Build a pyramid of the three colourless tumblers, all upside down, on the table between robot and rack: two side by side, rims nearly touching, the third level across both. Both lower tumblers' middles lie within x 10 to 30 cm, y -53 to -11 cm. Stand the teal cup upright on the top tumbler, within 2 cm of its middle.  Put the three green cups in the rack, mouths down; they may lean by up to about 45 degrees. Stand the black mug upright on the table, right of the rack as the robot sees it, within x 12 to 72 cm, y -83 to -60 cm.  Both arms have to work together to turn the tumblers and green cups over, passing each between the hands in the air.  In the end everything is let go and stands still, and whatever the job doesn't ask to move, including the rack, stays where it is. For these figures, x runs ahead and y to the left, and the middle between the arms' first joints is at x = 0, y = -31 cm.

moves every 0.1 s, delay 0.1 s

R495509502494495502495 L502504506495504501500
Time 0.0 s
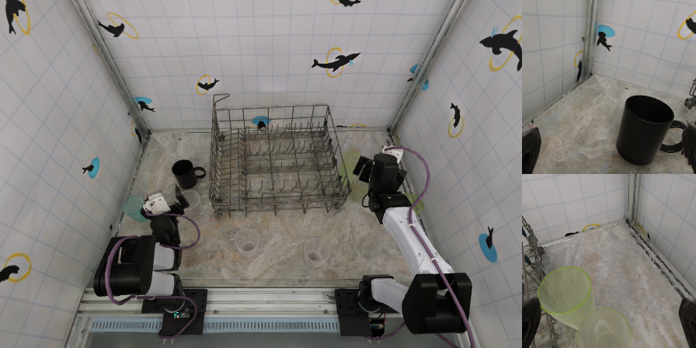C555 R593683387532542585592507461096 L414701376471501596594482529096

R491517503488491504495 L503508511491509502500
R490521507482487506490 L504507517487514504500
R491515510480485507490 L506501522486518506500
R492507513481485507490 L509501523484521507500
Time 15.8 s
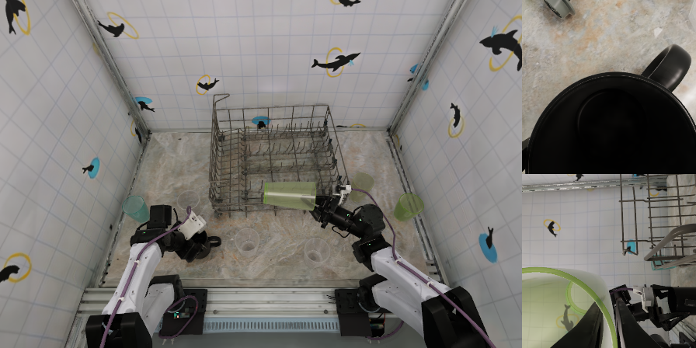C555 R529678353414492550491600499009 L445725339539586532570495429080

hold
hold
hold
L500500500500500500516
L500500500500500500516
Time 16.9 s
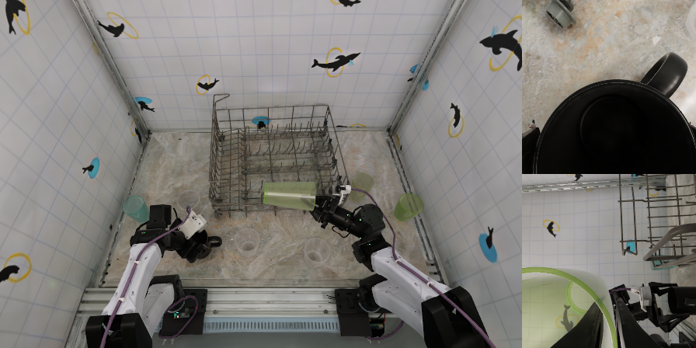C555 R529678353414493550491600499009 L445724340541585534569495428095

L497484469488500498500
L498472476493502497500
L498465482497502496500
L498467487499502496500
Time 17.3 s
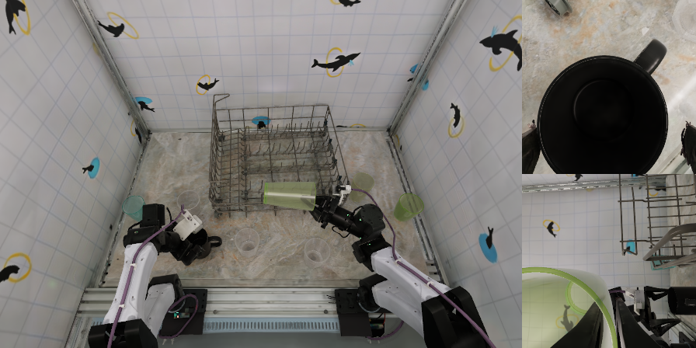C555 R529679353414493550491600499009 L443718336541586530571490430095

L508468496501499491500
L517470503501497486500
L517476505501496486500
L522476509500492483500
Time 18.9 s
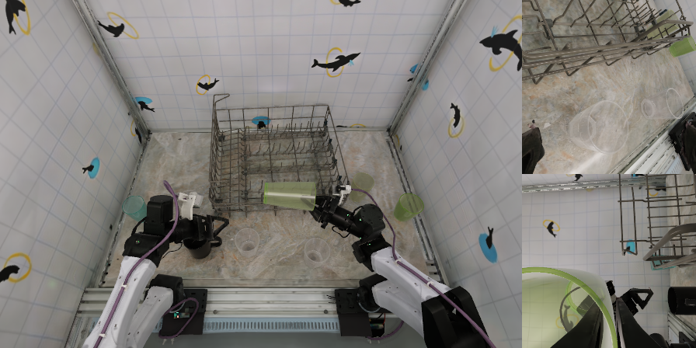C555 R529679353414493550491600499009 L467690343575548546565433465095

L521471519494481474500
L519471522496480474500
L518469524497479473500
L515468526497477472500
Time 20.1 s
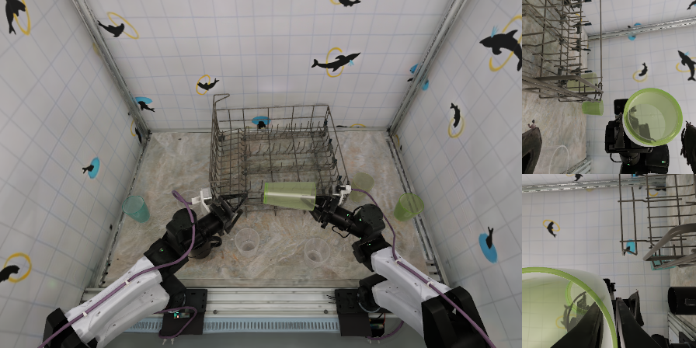C555 R529679353414493550491600499009 L485674350574510566515401497095

L497481513501487486500
L498484512501489488500
L500486510501490489500
L501486510501491490500
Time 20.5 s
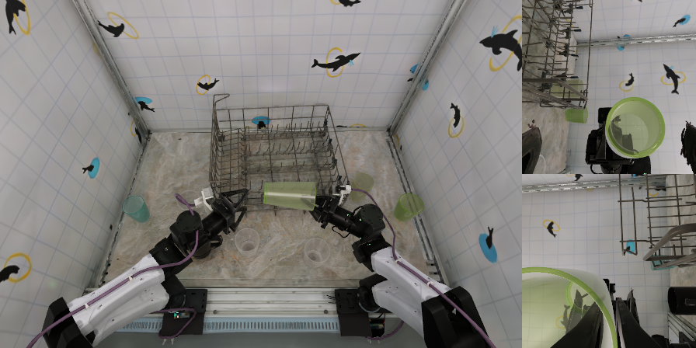C555 R529679353414493550491600499009 L486672352571504571506400500095

L501486509501491490500
L498486508502492492500
L496486507503492493500
L494487507503493494500
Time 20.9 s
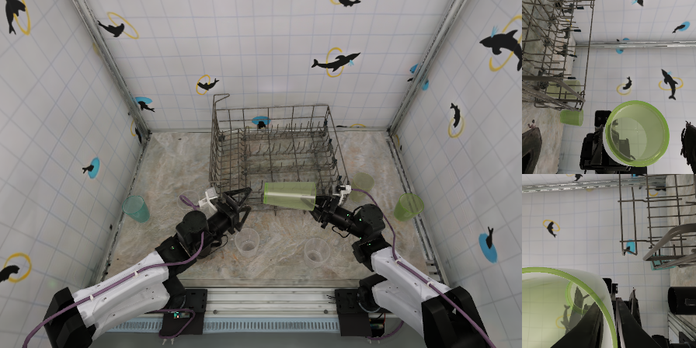C555 R529679353414493550491600499009 L489673353569504572503400503095

L494486506504494494500
L494487506503494495500
L494488506503494495500
L495490505503495496500
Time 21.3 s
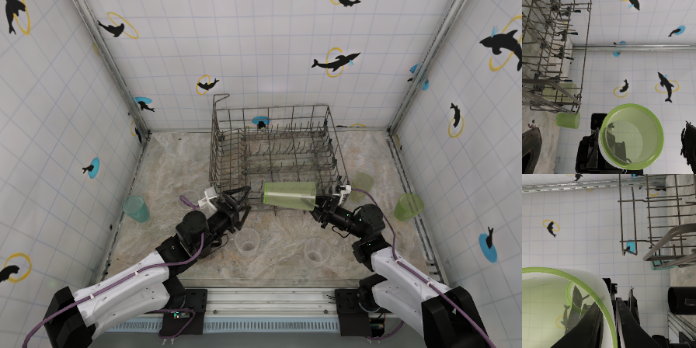C555 R529679353414493550491600499009 L488671353567502574500400502095

L497493503502497497500
L499497501
hold
L500502500
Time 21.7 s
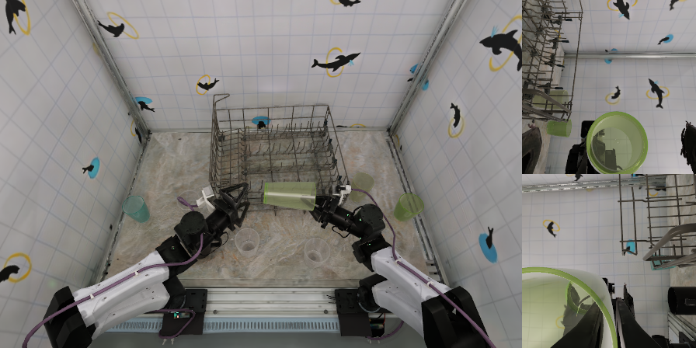C555 R529679353414493550491600499009 L487668354565497576497400499095

L500503500
L500504500
L500504500
L500503500
L501502500
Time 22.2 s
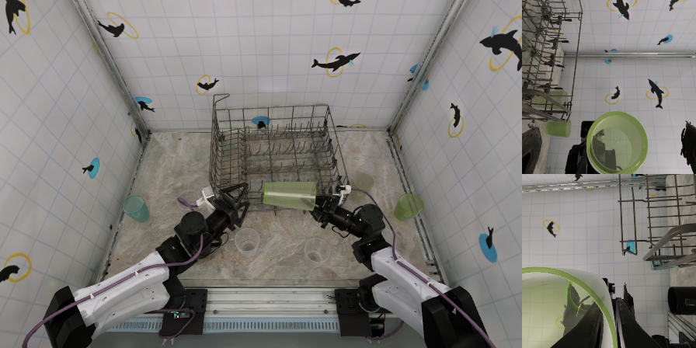C555 R529679353414493550491600499009 L487669354564497576497400499095

L501502499
L501502499
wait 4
R495501502500503500500 L501498498501498500500
R491501504499507500500 L501494497502496498500
R484501500499507500500 L503494494502496498500
R483502498500507500500 L502494494501496498500
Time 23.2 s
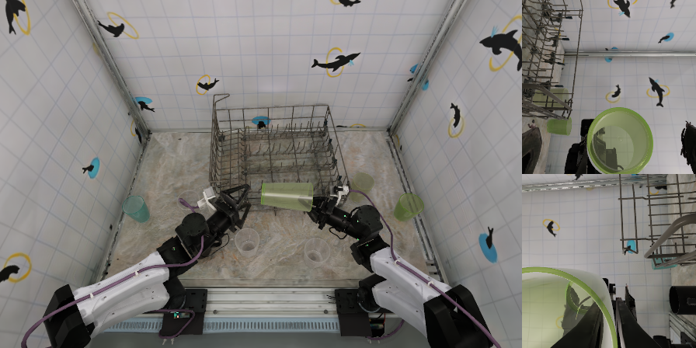C555 R526679351414493551491600498009 L488669353565498576497400500095

R488501500501506499500 L500494497501495498500
R492500500501505499500 L499495498501496499500
R494500500502504499500 L499495498501496499500
R493500498502502498500 L500495498501497499500
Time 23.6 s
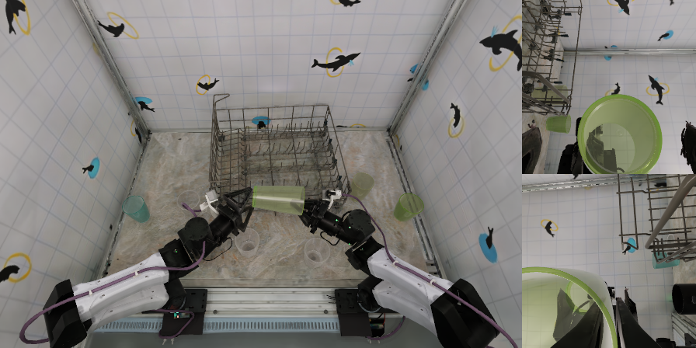C555 R521679349415493552490599497009 L490669350565497576497400499095

R494500497502502498500 L500495498
R497499499502502498500 L499495500501497499500
R497498499502501499500 L499495500501498499500
R497496498503500499500 L500495500
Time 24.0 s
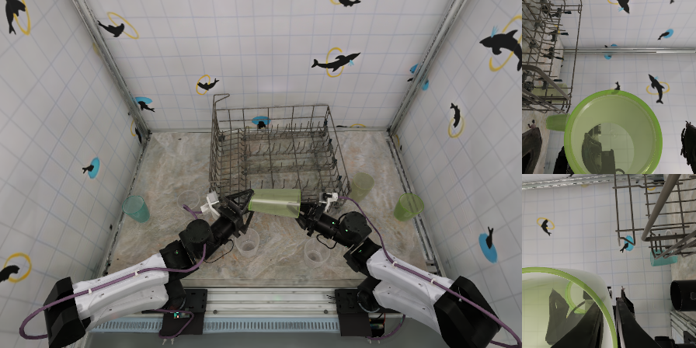C555 R519680347415495552491600496009 L491669349565497576497400499095

R495495495504499500500 L500495499501499499500
R495495494504498500500 L501495498
R497495497504499500500 L500495499501499499495
R499495499504500500500 L499495500501499499495
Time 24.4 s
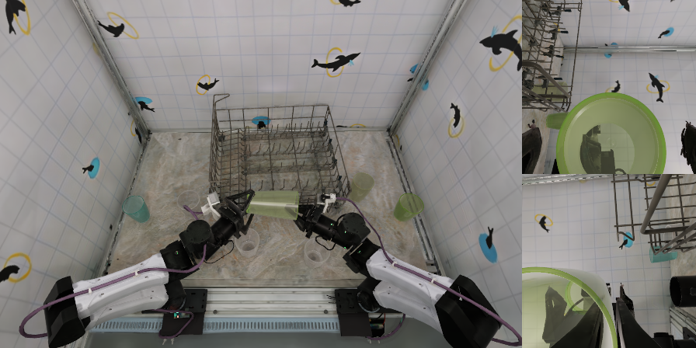C555 R517680346414495550492600496009 L491669348566497576497400499094

R499495500504500500500 L498495501501498499490
R499495500504500500500 L498495501501498499490
R499495500504500500500 L498495502501498499490
R499495500504500500500 L498495501501498499490
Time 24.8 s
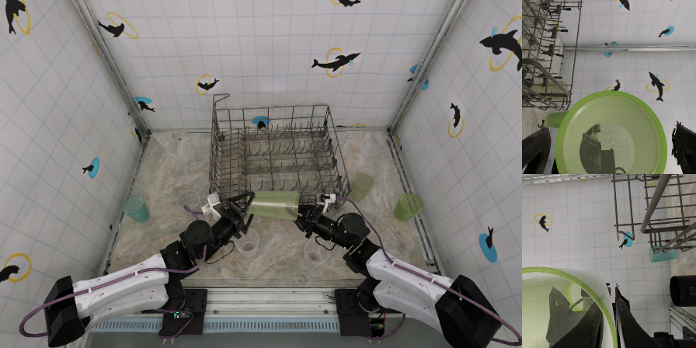C555 R517680346414495550492600496009 L492669348566497575497400499081

R499495500503500500500 L498495501501498499490
R500495500 L499495501501499499490
R500495500 L499495501501499499490
R500496500 L499495501501500499490
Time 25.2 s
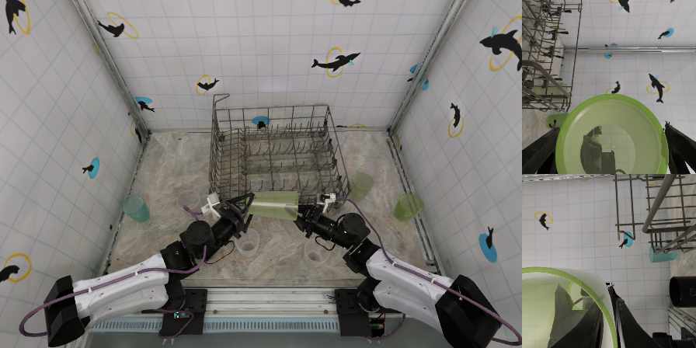C555 R517680346413494550492600498009 L491669348565497576497400499066

R500498501 L499495501501500499490
R500498501 L499495501501500499495
R500498500 L500495500501500499495
R500498500 L500495500501500499495
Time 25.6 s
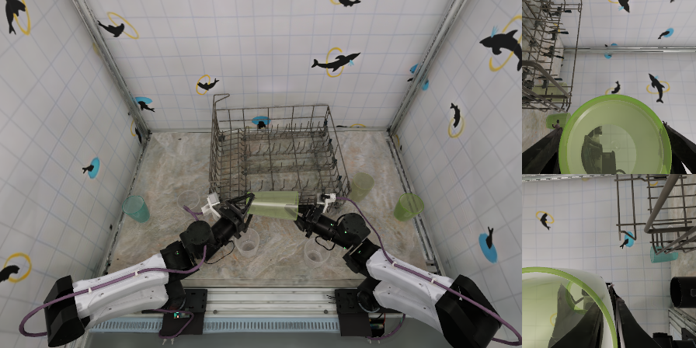C555 R517679346413494550492600498009 L491669348565497576497400499064

R500498500 L500495500501500499505
R500498500 L500495500
R500498500 L500495500
R500498500 L500495500
L500495500
L500496500
L500496500
L500496501
L500497500
